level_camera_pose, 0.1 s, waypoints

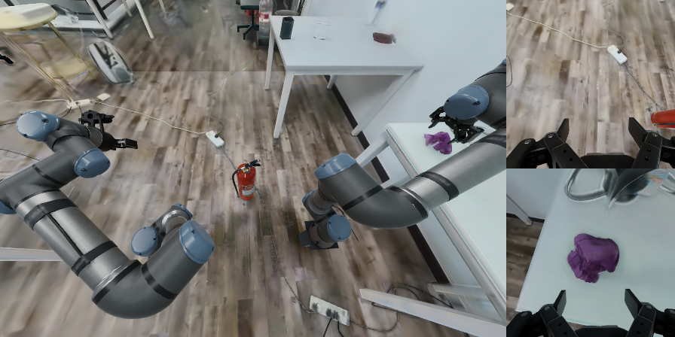R 778 443 441, 36 93 9, 25 0 -97, 88. L -553 563 439, -7 88 48, 99 2 11, 88. Camera 1287, 3 86 52, 100 -3 0
R694611360536593509525500403088 L362641360493588548599502511088

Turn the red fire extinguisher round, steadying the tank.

R693604360537593509525500403088
